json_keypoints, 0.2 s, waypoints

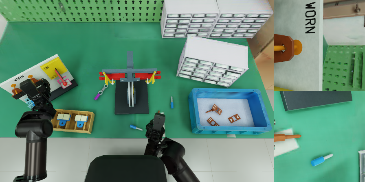R 384 -119 69, 69 -17 -71, -25 -97 -1, 29. L 543 510 190, 76 56 -32, 59 -80 0, 71. Camera 138 -19 990, 43 1 -90, 2 -100 0
{"right": {"points": [301.9, -97.9, 154.3, 390.4, -94.7, 69.6, 378.0, -142.4, 69.2]}, "left": {"points": [451.5, 442.0, 228.4, 570.0, 473.1, 190.1, 515.8, 546.3, 190.3]}}

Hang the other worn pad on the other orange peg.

{"right": {"points": [314.7, -109.8, 134.8, 403.1, -102.0, 50.1, 393.0, -151.4, 50.0]}, "left": {"points": [451.3, 442.0, 229.0, 574.7, 466.4, 190.7, 510.9, 552.9, 191.0]}}
